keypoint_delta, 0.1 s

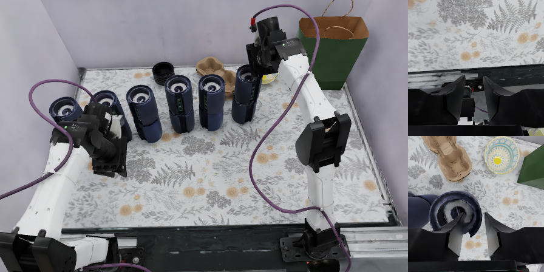R 162 724 715, -12 74 66, 98 -4 21, 35. L -265 765 371, 8 96 27, 100 -9 0, 34. Camera 952, -2 84 54, 100 3 0

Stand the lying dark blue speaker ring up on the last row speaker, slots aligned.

R503480491503491510494492508 L500500500504500500496501500
